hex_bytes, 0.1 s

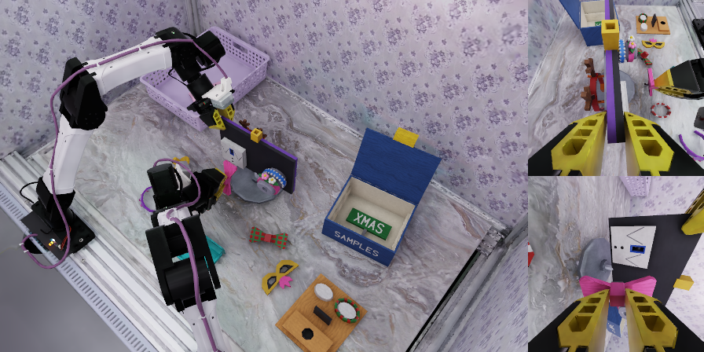R -112 954 639, 61 38 70, 24 -93 29, 18. L -105 881 767, 53 71 -47, -65 -2 -76, 18. Camera 1057, 0 82 57, 100 1 0

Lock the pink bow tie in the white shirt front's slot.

8307E686E7EC80B7D4FFF800800800800800800CED
